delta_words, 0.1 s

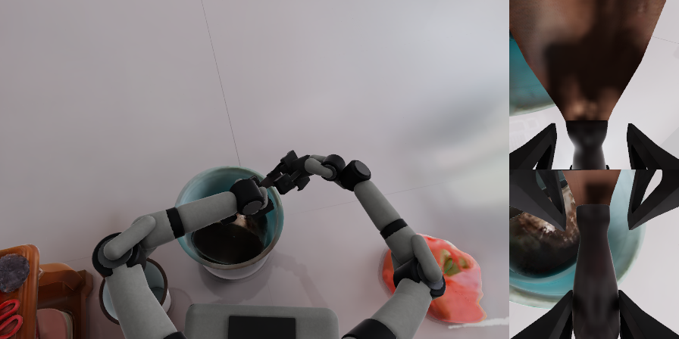R 65 944 468, -70 71 2, -51 -53 68, 31. L 7 950 430, -4 80 60, -52 -53 67, 53. Camera 1373, 1 88 47, 100 -1 0

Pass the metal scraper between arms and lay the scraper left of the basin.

R right 0 tipaway 0 close 31 L left 1 down 6 away 2 tipaway 0 close 3
